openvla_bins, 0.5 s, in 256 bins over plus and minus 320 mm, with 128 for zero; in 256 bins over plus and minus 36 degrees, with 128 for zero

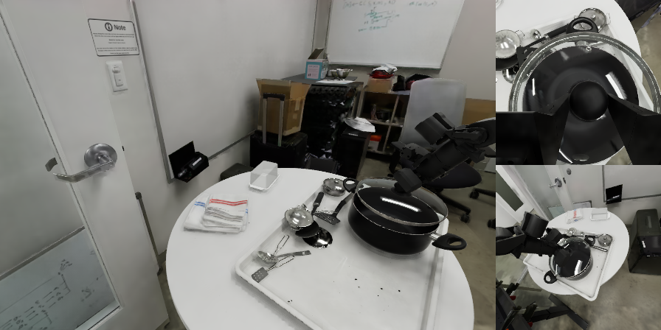R 470 65 726, -24 56 79, 87 -23 43, 41. Camera 588, 0 -88 -47

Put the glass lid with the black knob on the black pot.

126 129 127 128 127 128 88
